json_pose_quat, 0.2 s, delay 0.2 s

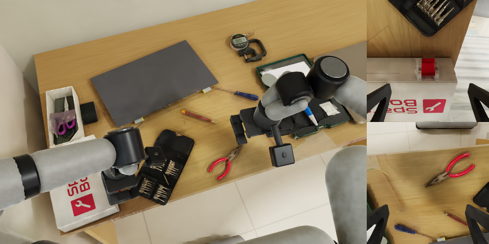R 305 -178 146, 0 3 -100, 1 100 3, 89. L 295 173 89, -5 21 -98, -99 -15 2, 89. Camera 27 74 851, 45 -12 -88, -25 -97 0
{"right": {"position": [0.305, -0.178, 0.146], "rotation": [0.002, -0.007, -1.000, -0.016], "gripper": 0.089}, "left": {"position": [0.295, 0.173, 0.089], "rotation": [0.064, -0.753, 0.650, 0.086], "gripper": 0.089}}

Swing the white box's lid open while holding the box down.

{"left": {"position": [0.296, 0.172, 0.085], "rotation": [0.103, -0.743, 0.651, 0.114]}}
